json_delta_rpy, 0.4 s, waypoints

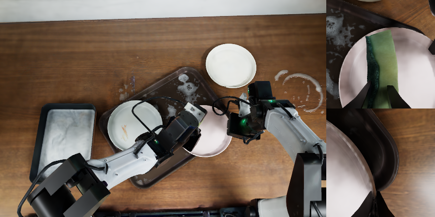R 266 -211 37, 6 26 -96, -17 -95 -26, 4. L 281 -82 73, 49 -50 -72, -62 -78 11, 17. Camera 32 21 894, 35 -1 -93, -3 -100 0

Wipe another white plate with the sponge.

{"right": {"position": {"x": -0.3, "y": 0.3, "z": -0.1}, "rotation": {"roll": -0.6, "pitch": 0.2, "yaw": -0.3}, "grip": 0.00}, "left": {"position": {"x": -2.1, "y": -1.9, "z": -16.0}, "rotation": {"roll": 0.0, "pitch": 0.0, "yaw": 0.1}, "grip": 0.00}}
